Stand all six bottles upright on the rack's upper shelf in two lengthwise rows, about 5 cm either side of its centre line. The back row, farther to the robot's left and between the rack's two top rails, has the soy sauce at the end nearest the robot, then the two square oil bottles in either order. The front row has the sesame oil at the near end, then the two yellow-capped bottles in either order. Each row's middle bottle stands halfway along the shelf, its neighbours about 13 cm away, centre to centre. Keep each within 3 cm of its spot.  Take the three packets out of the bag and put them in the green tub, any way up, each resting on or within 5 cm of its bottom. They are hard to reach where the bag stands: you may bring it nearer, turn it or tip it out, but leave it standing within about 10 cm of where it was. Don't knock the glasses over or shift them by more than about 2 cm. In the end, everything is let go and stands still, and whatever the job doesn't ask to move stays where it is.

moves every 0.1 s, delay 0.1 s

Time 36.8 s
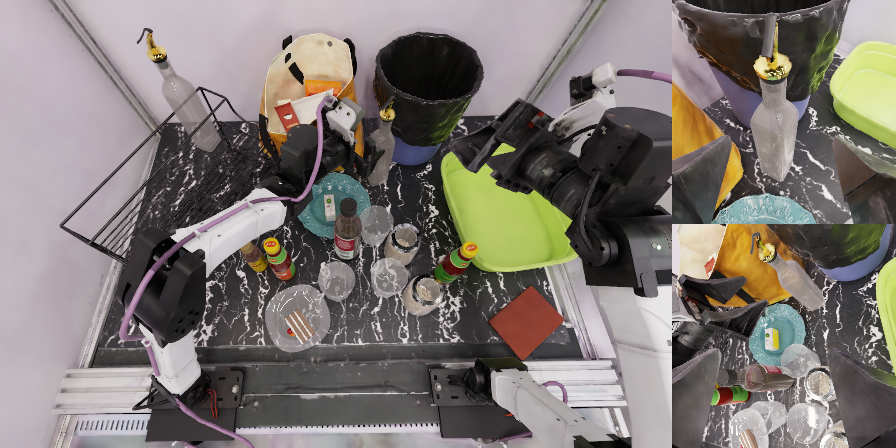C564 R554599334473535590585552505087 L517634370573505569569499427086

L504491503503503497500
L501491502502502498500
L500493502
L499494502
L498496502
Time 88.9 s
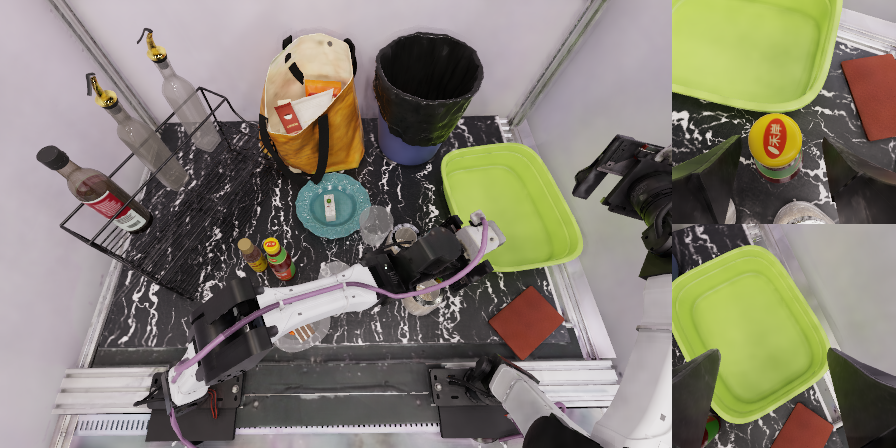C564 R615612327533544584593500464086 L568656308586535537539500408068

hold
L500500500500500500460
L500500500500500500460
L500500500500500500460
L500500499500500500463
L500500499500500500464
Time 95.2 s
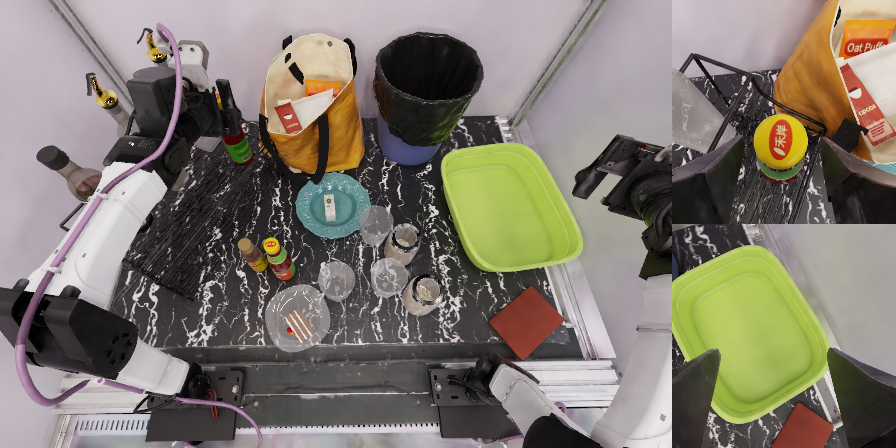C564 R615612327533544584593500464086 L440620377512535593599499488066

L498498494
L498496496
L499498498
hold
L500503500
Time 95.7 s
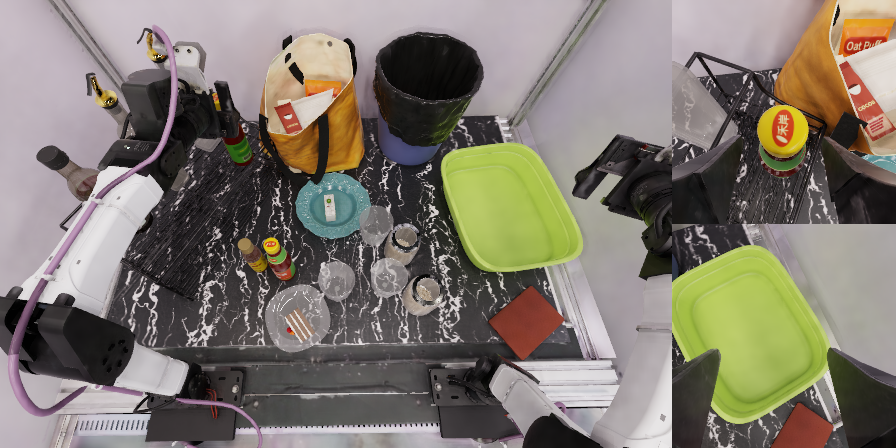C564 R615612327533544584593500464086 L439619375513534593599499487067

L500503500
L500502501
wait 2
L498491488
L496481476
L495473459499501500500
L494468447499503500500
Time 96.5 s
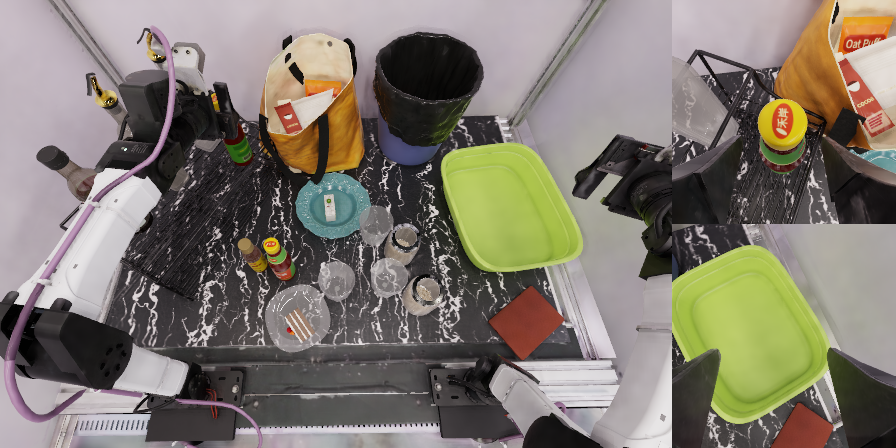C564 R615612327533544584593500464086 L439617373513534593599500487067

L498480442496510501505
L502498443492516502505
L508519448488522504509
L513532452485527504505
L517537454485530505508
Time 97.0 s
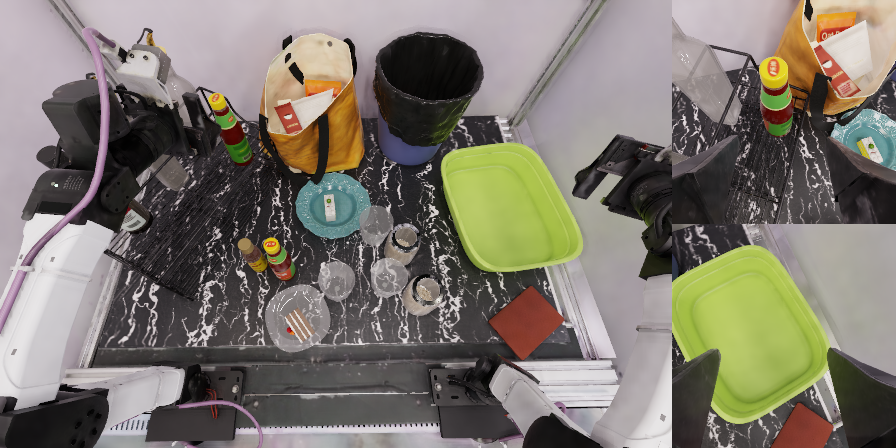C564 R615612327533544584593500464086 L437605353524532591597501474075

L519534454486531505505
L520531453487532505509
L521529453488532505505
L520530453489533505500
L520532452489533505500
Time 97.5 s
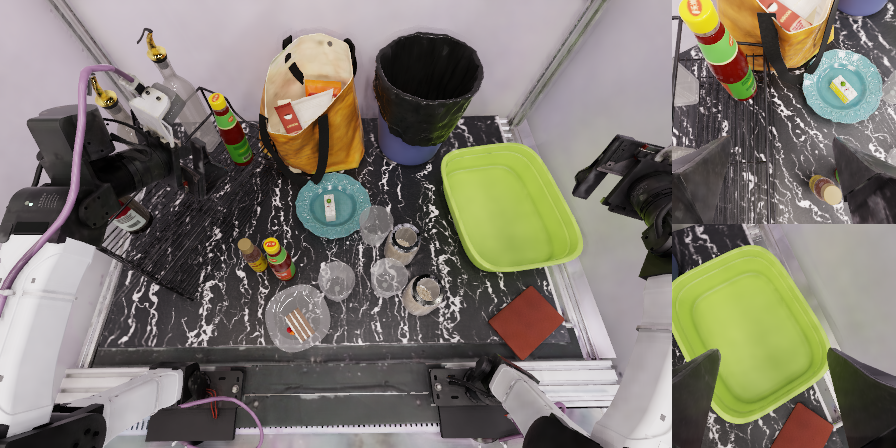C564 R615612327533544584593500464086 L441613339549544575583502444085

L520533451489533505500
L520532451489532505500
L520532450489532506500
L519532450489532506500
L521535449490533506500
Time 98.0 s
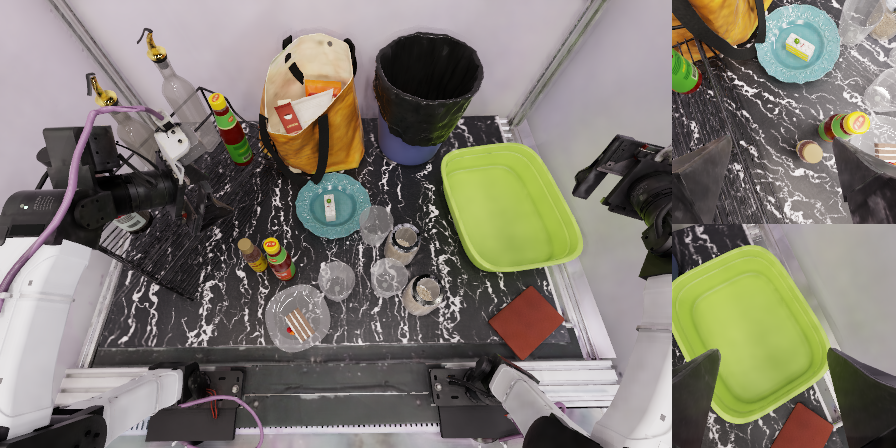C564 R615612327533544584593500464086 L446621325567553551559504419085

L523537450490533506500
L526540455489530505500
L526542459489527504500
L522536469490520503500
L518530477491514501500
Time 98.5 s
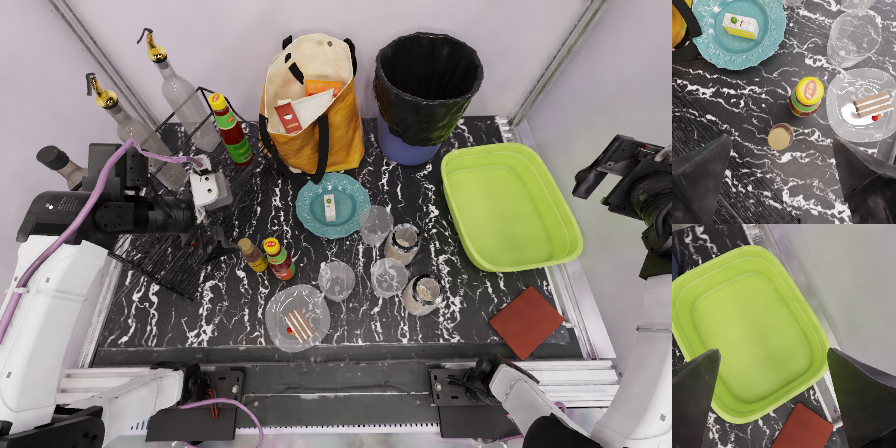C564 R615612327533544584593500464086 L453632313574562526530505405085

L513519484492508500500
L509513488492505499500
L507508492493503499500
L506506493494503499500
L506506493494503499500
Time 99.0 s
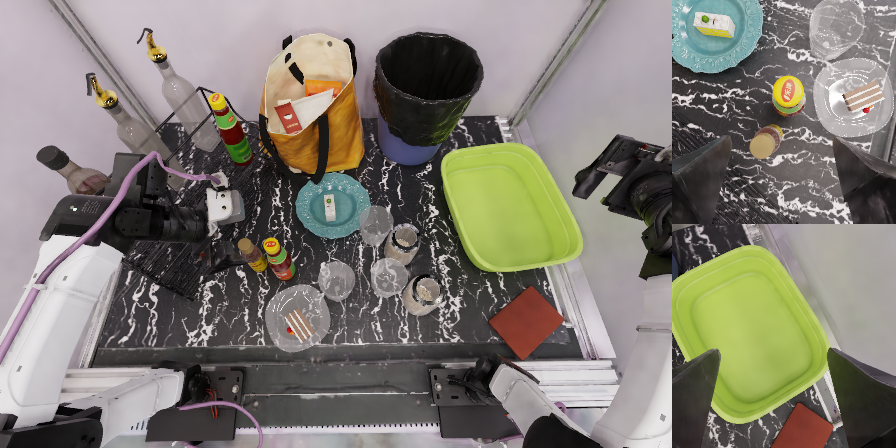C564 R615612327533544584593500464086 L455637309575563519522503403085

L506506492494503499500
L505506493494502499500
L503505493494501498500
L502503494495501498500
L501501495497501499500
L501501496
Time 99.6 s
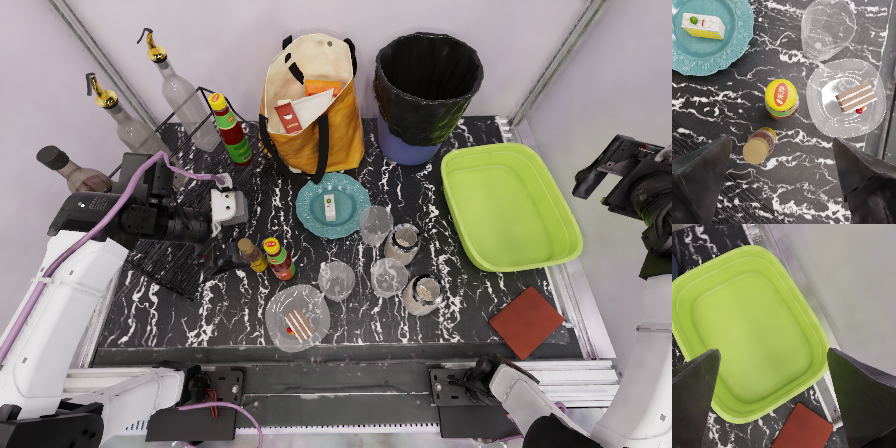C564 R615612327533544584593500464086 L456638308576563515520499402085

hold
hold
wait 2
L504505502
L509510504
L515516507
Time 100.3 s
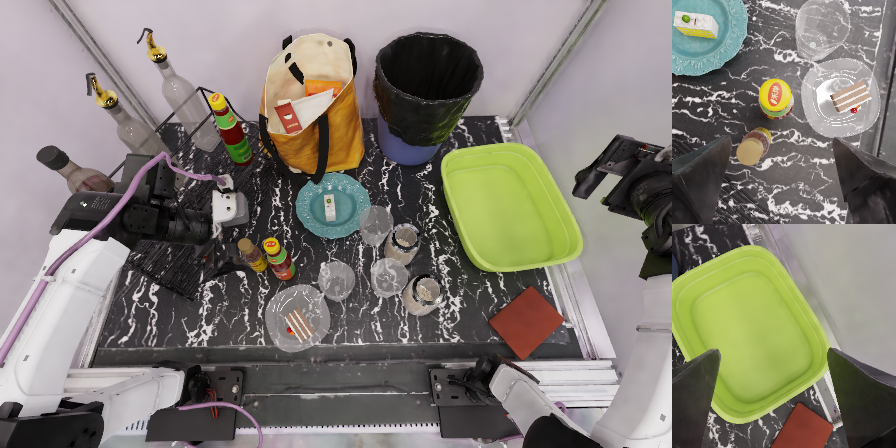C564 R615612327533544584593500464086 L457639307576564513519497402085

L518518512
L517521515502497500500
L516523516503495500500
L514525517503495501492
L513525518503494502492
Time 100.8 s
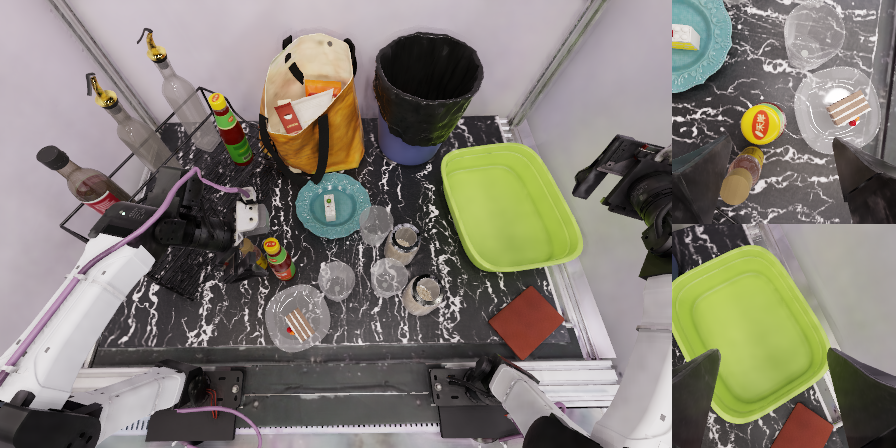C564 R615612327533544584593500464086 L464648306578562509515495401085

L509518519504495502484
L506513519504494502489
L501507517504494502492
L499504514504495502500
L498502512503495502500
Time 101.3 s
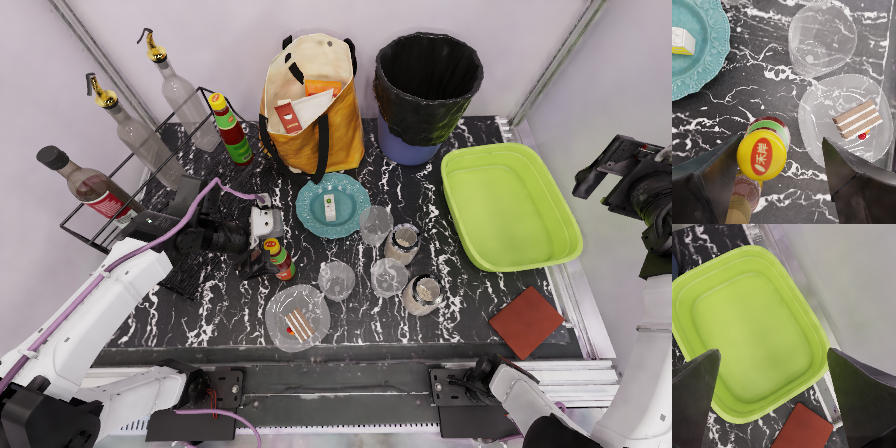C564 R615612327533544584593500464086 L468653308578562510516495401068

L497502511503496503500
L497502510502496503500
L497502510502496503500
L497502509502496502500
L498501507501497502500
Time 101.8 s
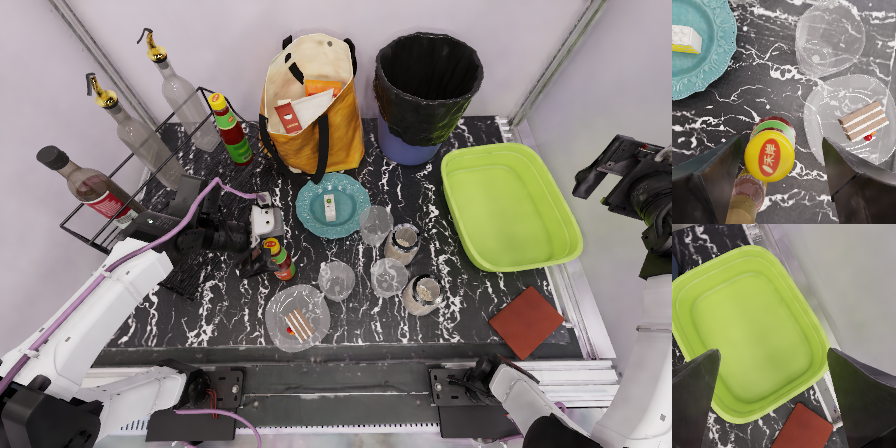C564 R615612327533544584593500464086 L468654310577563512518497402068

L499500504
hold
hold
L501498500
L501498500
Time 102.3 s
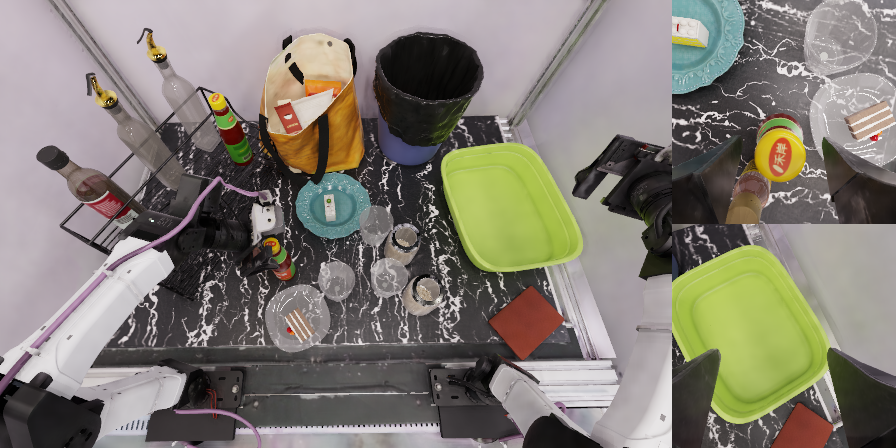C564 R615612327533544584593500464086 L467655311575564514521498402068

L501498500
L501498500
L501498500
L501498500
L501498500
L501498500
L500498500
L500498500
hold
L500498500
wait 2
L500498500501500499460
L500499500501500499460
L501499500500501499460
L501499499500501499465
L501499499500501499466
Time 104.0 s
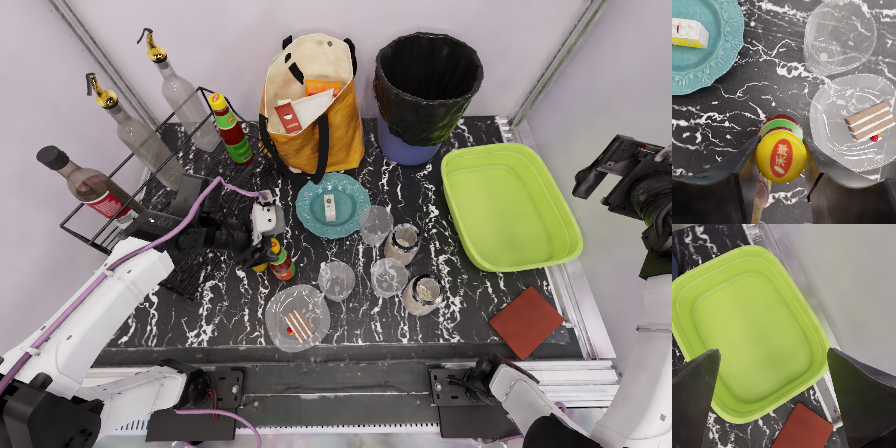C564 R615612327533544584593500464086 L467654311575564514520498402035

L501499499500501499466
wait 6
L503494502502501498490
L505489504504501496490
L507478506505501496490
L509467509506501495490
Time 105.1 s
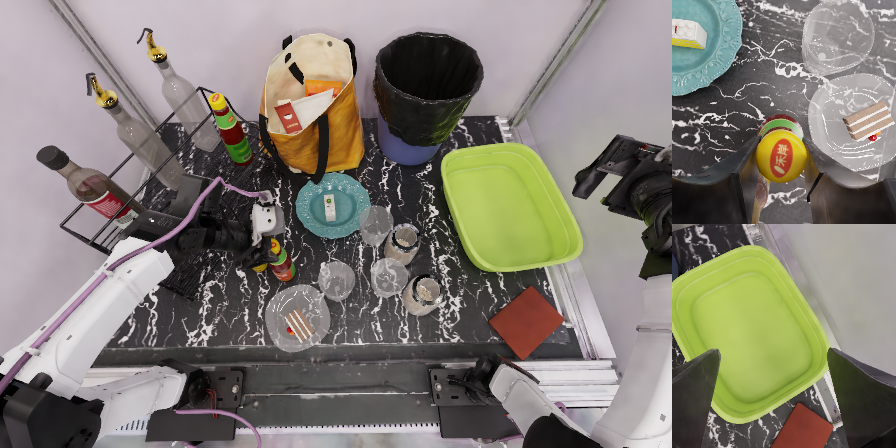C564 R615612327533544584593500464086 L467654310576564514520497402035

L511448513506500495490
L514434517506498495490
L513429523505490496490
L511432525502483497490
L502443527500476498490
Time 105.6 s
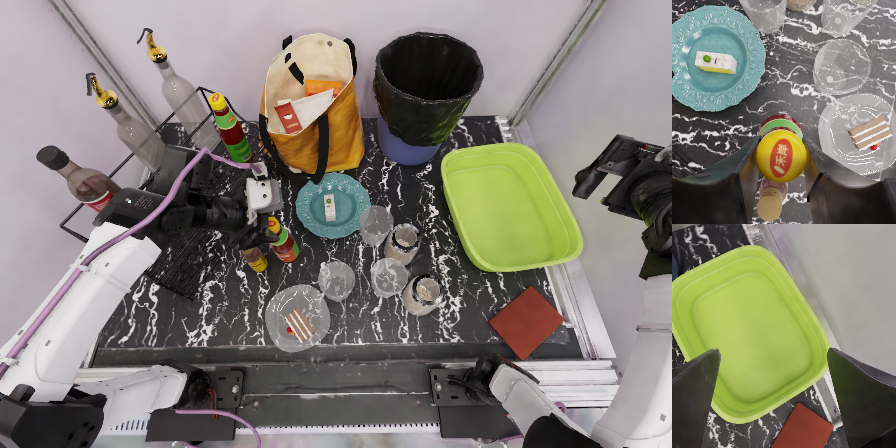C564 R615612327533544584593500464086 L471636316578560519522503402035

L494451531499470499490
L485457534499467500490
L481457535500465500490
L476457536502465499490
L473456536504464499490
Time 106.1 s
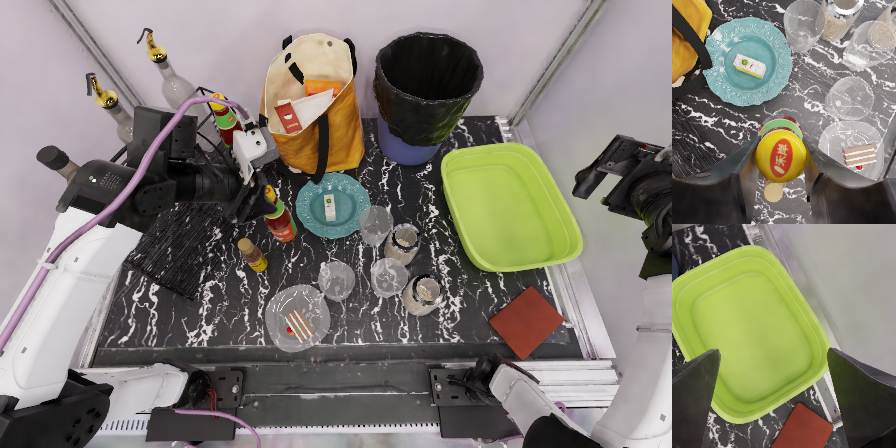C564 R615612327533544584593500464086 L470620324571560537547499412035

L467457535504463499490
L462457535504462499490
L458458534505462499490
L455459532506462499490
L452461530506462499490
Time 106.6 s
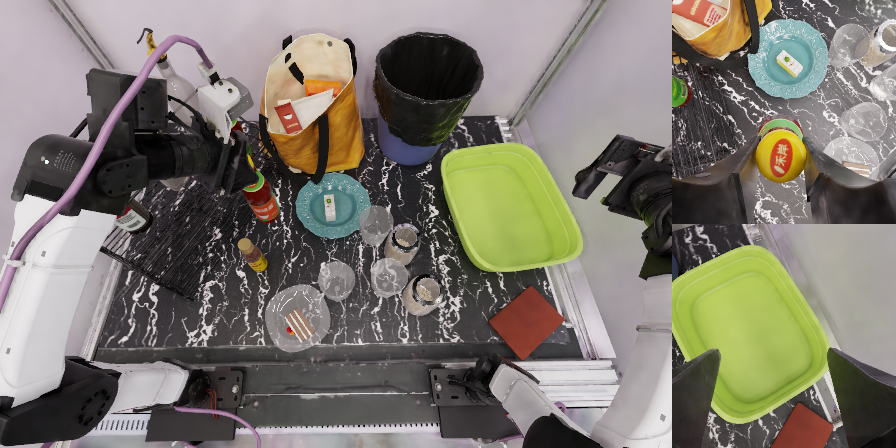C564 R615612327533544584593500464086 L461608332554562557574498432035

L450462529506462499490
L448464529507462499490
L447466528507462499490
L445470527507461500490
L443472527507461500490
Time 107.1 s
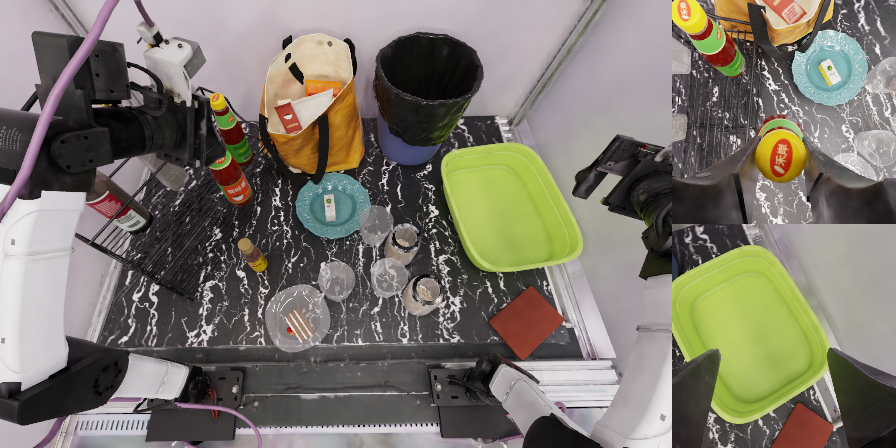C564 R615612327533544584593500464086 L448600338531563571592497462035

L441478527508461500490
L439482526508461500490
L442491524509464501490
L446495523510466501490
L459503520511473501490
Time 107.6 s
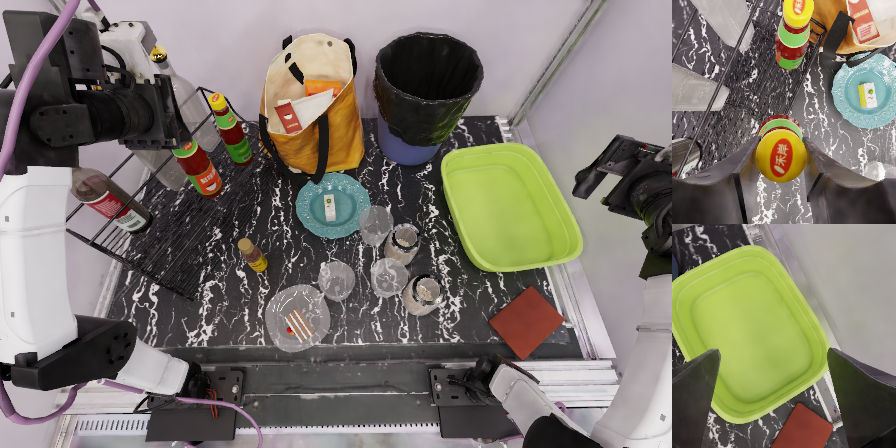C564 R615612327533544584593500464086 L431600344505566575600498495035

L469507518512479501490
L478501514515484502490
L482490513519488502490
L483484512520489502490
L484488513516490502490
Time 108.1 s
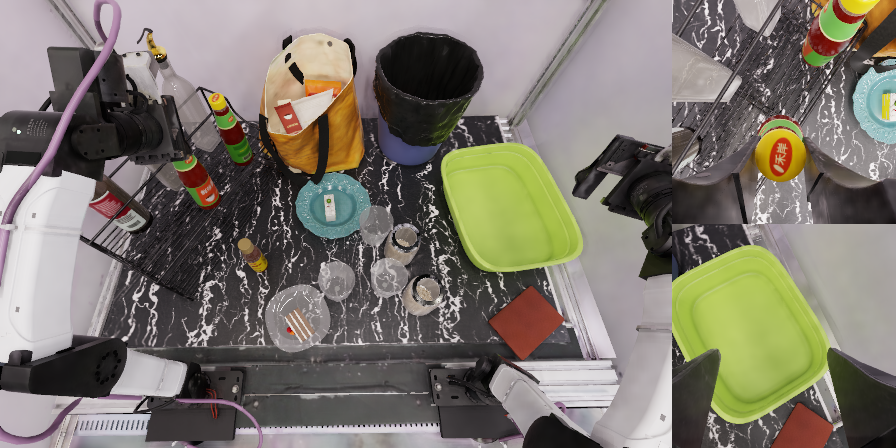C564 R615612327533544584593500464086 L426612345496568573600498507035

L485493514513490502490
L485498514511490502490
L485500512510490502490
L485502508507490502490
L485503506505491502490
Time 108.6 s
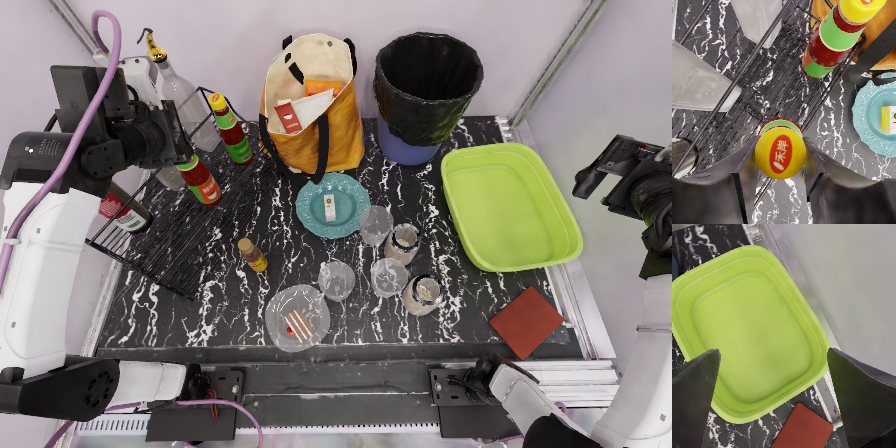C564 R615612327533544584593500464086 L426615347495564576600498508035

L486496506506491502490
L487498505505491502490
L487504503503492502490
L487504503503492502490
L487503502502492502490
